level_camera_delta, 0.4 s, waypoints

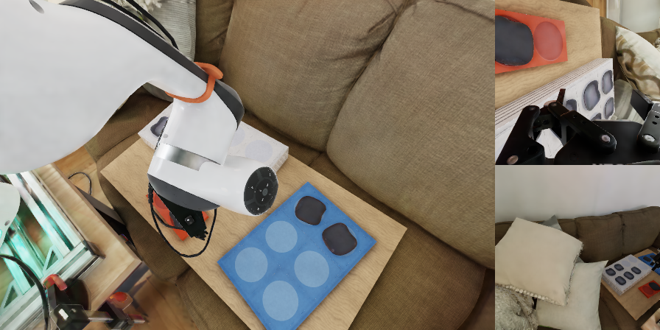R -222 531 318, -61 61 50, -37 -78 50, 87. Camera 880, -9 86 50, 99 11 0

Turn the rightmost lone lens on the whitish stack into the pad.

R524510535463535538501
